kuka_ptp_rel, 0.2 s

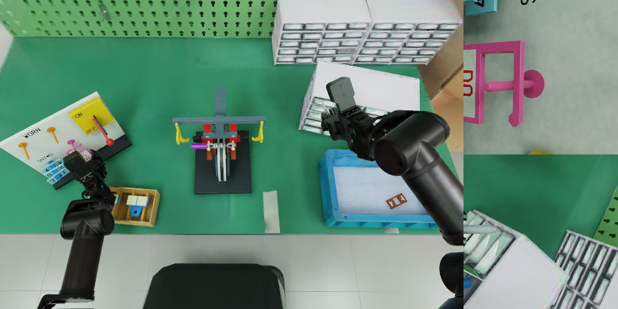R joints -58 -56 50 -101 -76 63 -21, 603 -286 278, 71 9 -70, 36 -90 26, 14. L joints -4 23 -1 -78 36 10 35, 549 498 66, 74 57 -36, 61 -79 1, 56. Camera 138 -19 990, 43 1 -90, 2 -100 0

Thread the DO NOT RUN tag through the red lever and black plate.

R: PTP_REL {A1 11.77, A2 -2.55, A3 -0.06, A4 -12.42, A5 6.66, A6 -15.96, A7 -9.14}
R: GRIP(0.0)
L: GRIP(15.0)
